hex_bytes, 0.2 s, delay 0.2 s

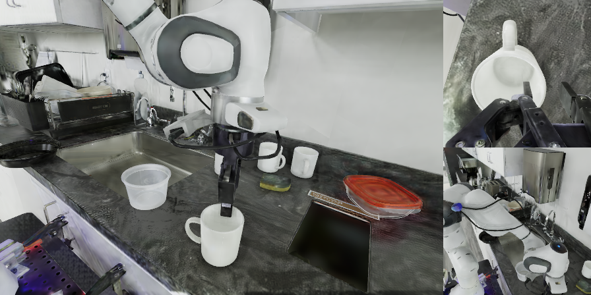R 30 266 364, 0 100 -5, 16 5 99, 34. Camera 499, 3 37 93, 100 -7 0

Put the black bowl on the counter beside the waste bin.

8017FF75F8008008009AE
